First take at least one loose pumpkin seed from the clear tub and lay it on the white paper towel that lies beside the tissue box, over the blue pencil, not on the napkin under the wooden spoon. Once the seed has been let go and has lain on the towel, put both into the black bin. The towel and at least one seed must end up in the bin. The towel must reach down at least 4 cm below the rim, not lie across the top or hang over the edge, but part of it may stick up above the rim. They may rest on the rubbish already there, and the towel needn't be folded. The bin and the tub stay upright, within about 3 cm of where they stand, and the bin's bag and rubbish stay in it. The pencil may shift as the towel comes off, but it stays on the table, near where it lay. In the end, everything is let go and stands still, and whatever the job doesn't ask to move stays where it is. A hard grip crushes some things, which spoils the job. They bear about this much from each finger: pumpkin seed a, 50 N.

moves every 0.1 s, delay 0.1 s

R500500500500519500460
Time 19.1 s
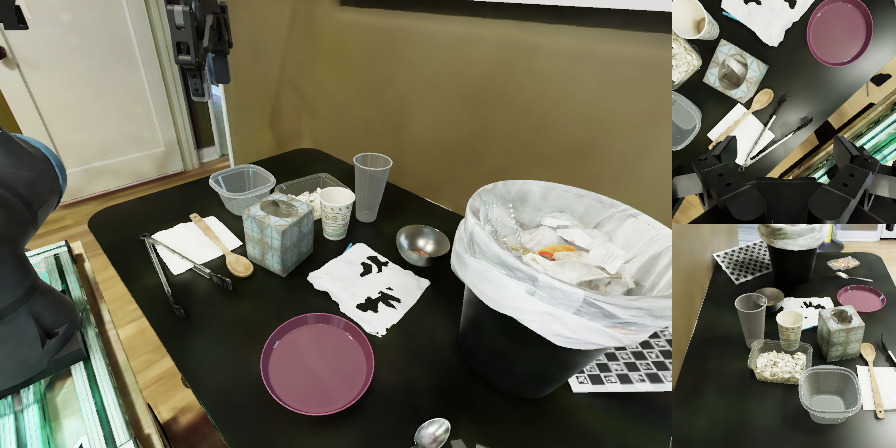C534 R459531374500600501498501400085

R500500500500537500460
R500500500500552501460
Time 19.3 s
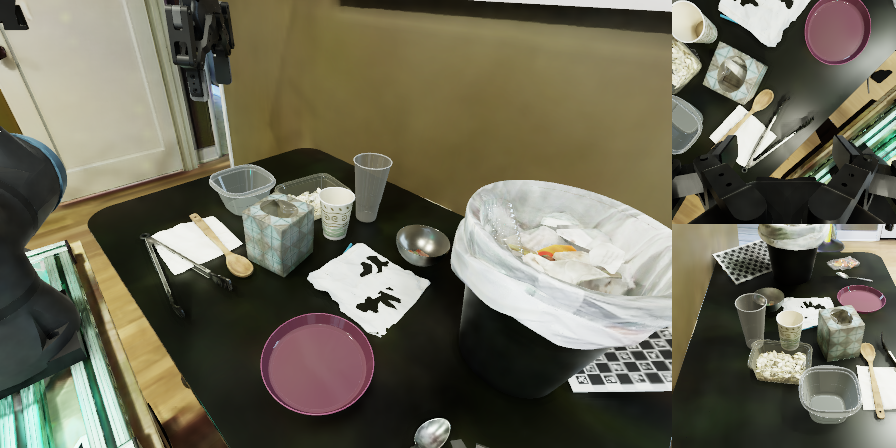C534 R459531374500600501486501401077

R500500500500552501460
R499501500500552501466
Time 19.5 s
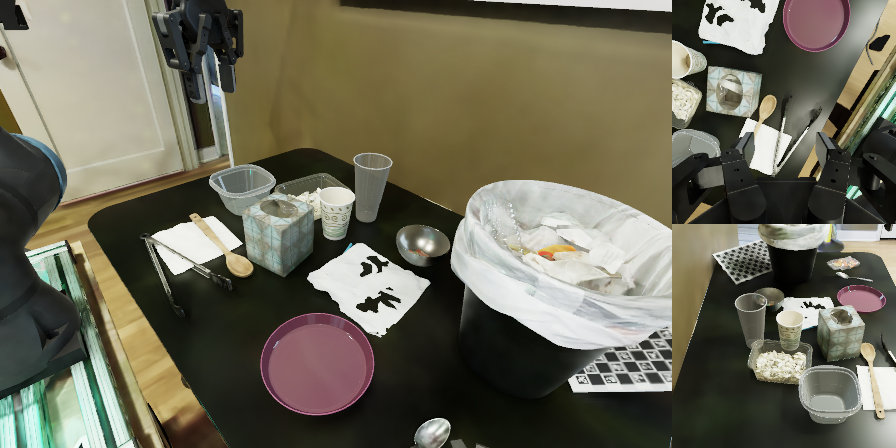C534 R459531374500600501455501411049

R499501500500551501478
R499501500500533501491
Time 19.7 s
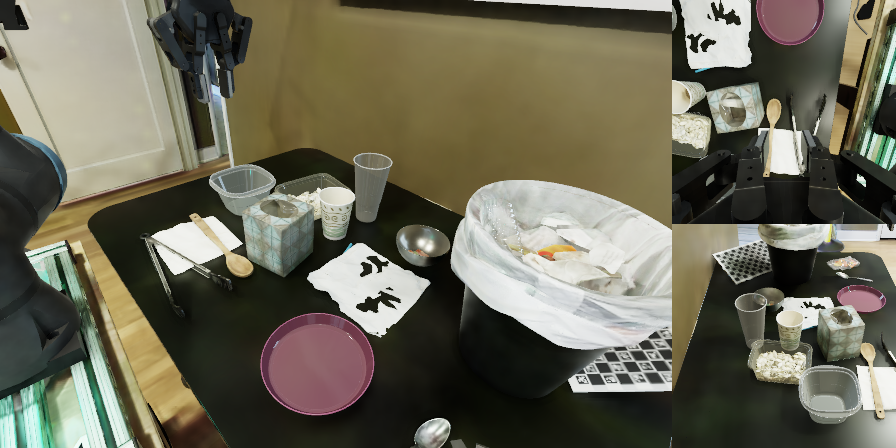C534 R459531374500600501428501430026

R499501500500514501500
hold
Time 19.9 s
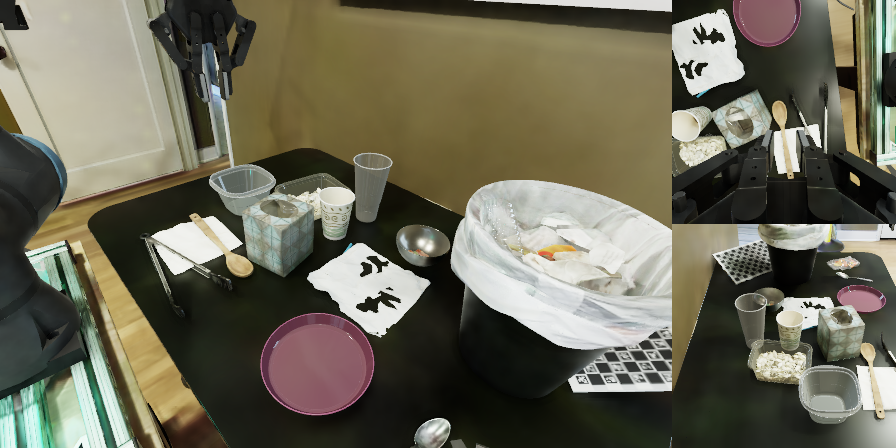C534 R459531374500600501416501446021

hold
R502502502
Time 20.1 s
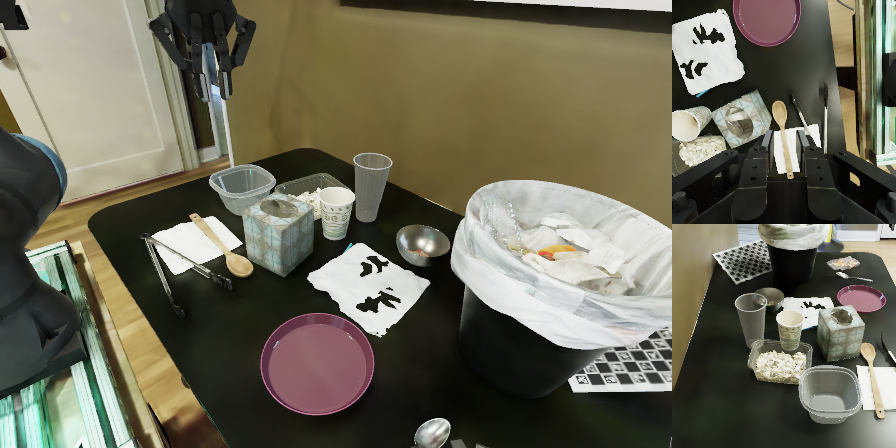C534 R459531374500600501416501446021

R512504510
R525508522
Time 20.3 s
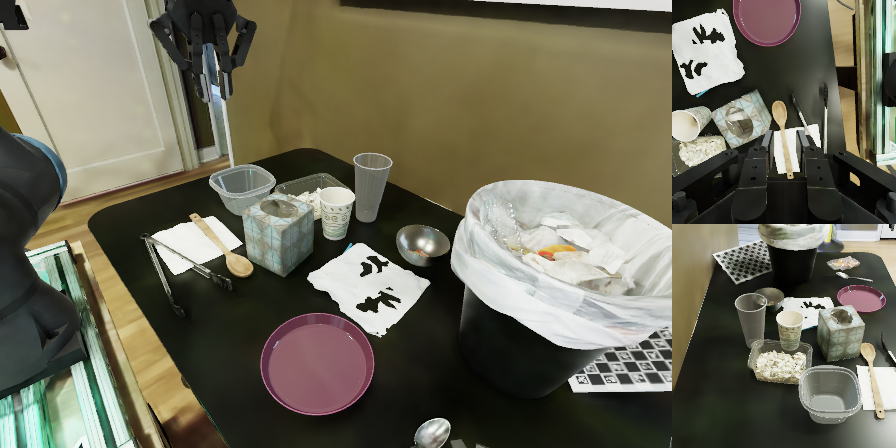C534 R460531375500600501416500446021

R538514536
R547523549
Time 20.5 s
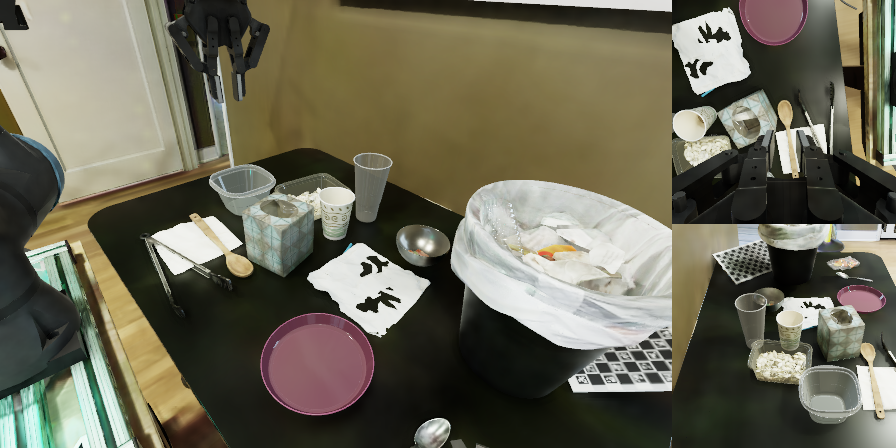C534 R465532379499600501416500446021

R552534563499500500500
R552546575
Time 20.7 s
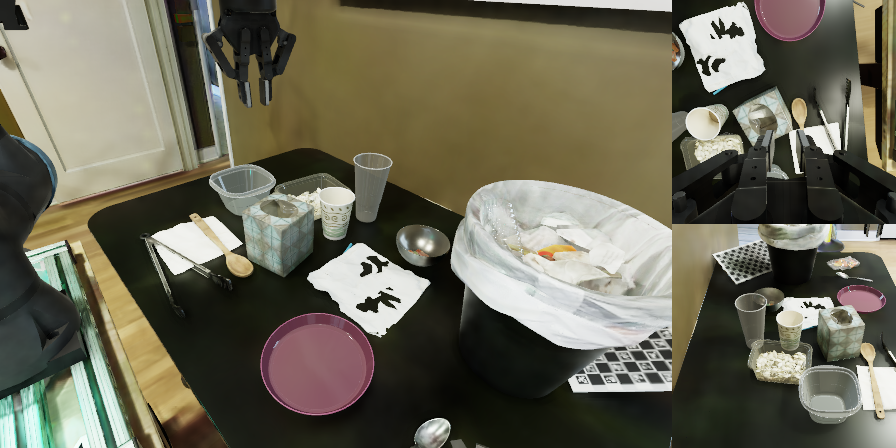C534 R474537388499600501416500446021

R547558585
R539570590
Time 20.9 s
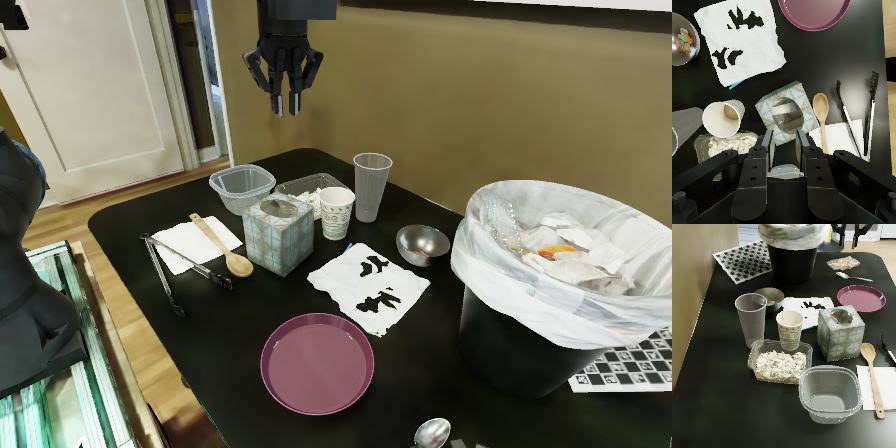C534 R483545402500600501416500446021

R529580593
R517586591
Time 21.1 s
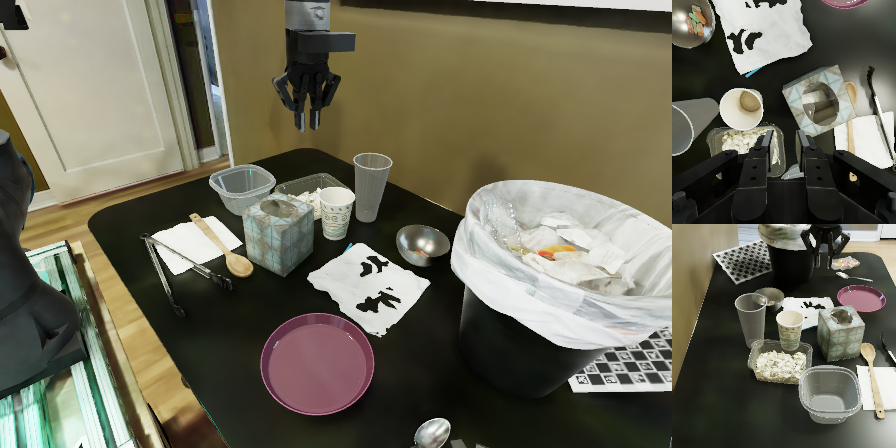C534 R490558418500600501416500446021

R506588585
R497585574
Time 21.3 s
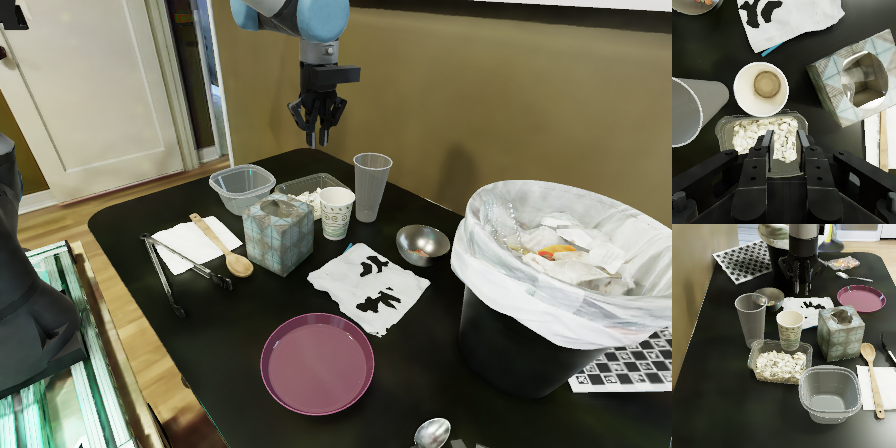C534 R493573435500600501416500446021

R491575561
R489559545
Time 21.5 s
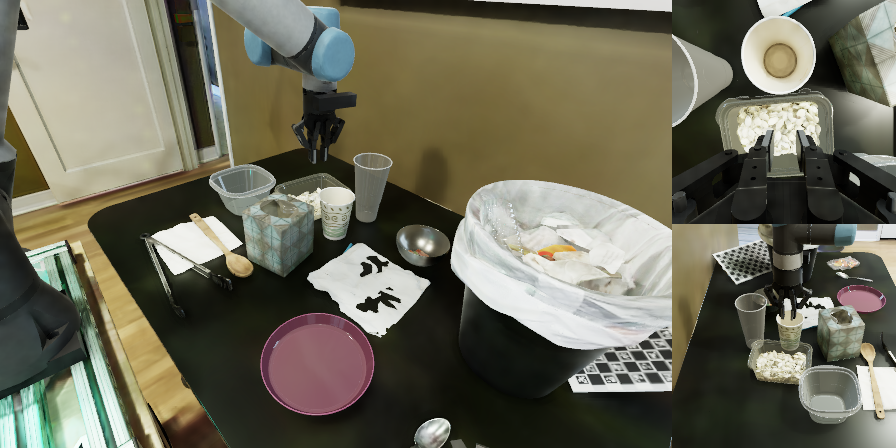C534 R492588448500600501416500446021

R491539527
R495518512
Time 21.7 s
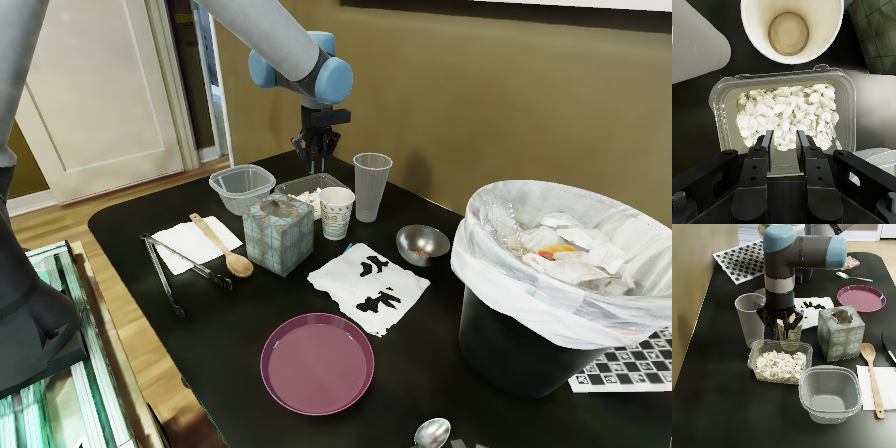C534 R490598455500600501416500446021

R498506503
R499502500
